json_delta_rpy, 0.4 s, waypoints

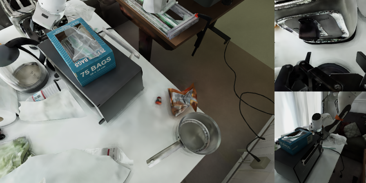R 629 -56 106, 28 -50 -82, -95 -1 -32, 87. Camera 663 662 623, -29 -35 -89, -78 62 1

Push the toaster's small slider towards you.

{"arm": {"position": {"x": 32.4, "y": -26.5, "z": -48.1}, "rotation": {"roll": 0.2, "pitch": -1.5, "yaw": 1.1}}}
